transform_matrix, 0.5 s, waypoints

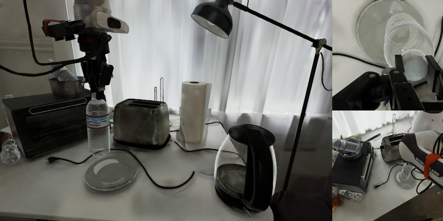R 432 36 285, -4 4 -100, 38 93 2, 28. Camera 47 -304 403, 90 30 -33, 32 -95 2
matrix: -0.925 0.377 -0.043 0.432 0.375 0.926 0.037 0.036 0.054 0.018 -0.998 0.285; gripper: 0.028

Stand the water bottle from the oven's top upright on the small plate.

matrix: -0.932 0.361 -0.002 0.441 0.361 0.932 -0.002 0.019 0.001 -0.002 -1.000 0.258; gripper: 0.000
